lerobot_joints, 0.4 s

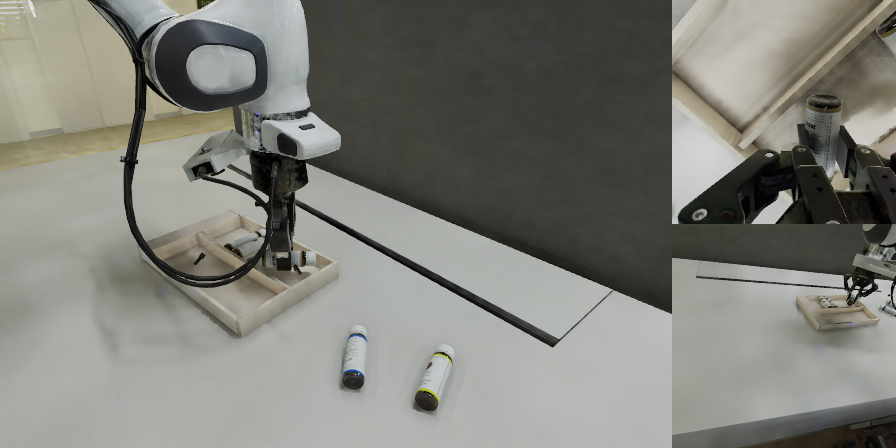R joints 0 48 -4 -98 6 144 29, 655 -51 38, -3 0 -100, 62 78 -1, 24. Camera 388 -509 356, 56 70 -45, 77 -63 -2
{"j1.pos": -0.4, "j2.pos": 48.0, "j3.pos": -4.1, "j4.pos": -97.5, "j5.pos": 6.5, "j6.pos": 143.6, "j7.pos": 29.2, "grip.pos": 27}

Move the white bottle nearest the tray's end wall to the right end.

{"j1.pos": -1.4, "j2.pos": 50.4, "j3.pos": -3.4, "j4.pos": -96.3, "j5.pos": 5.4, "j6.pos": 146.2, "j7.pos": 22.8, "grip.pos": 0}
